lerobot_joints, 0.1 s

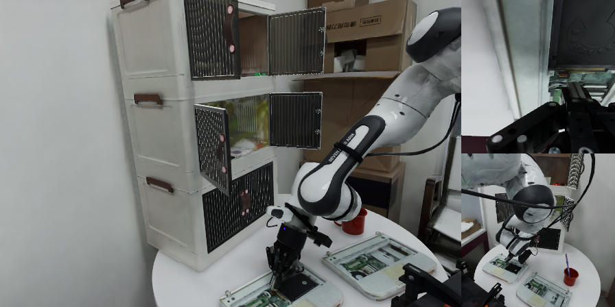R joints -46 80 35 -110 -38 163 -86, 498 99 42, -2 52 -85, -100 -3 1, 0. Camera 18 501 580, 82 -50 -26, -53 -84 -6
{"j1.pos": -45.9, "j2.pos": 79.5, "j3.pos": 34.7, "j4.pos": -109.8, "j5.pos": -37.8, "j6.pos": 163.1, "j7.pos": -85.9, "grip.pos": 0}

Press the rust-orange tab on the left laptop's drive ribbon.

{"j1.pos": -47.2, "j2.pos": 81.5, "j3.pos": 36.0, "j4.pos": -107.9, "j5.pos": -36.1, "j6.pos": 161.6, "j7.pos": -89.1, "grip.pos": 1}
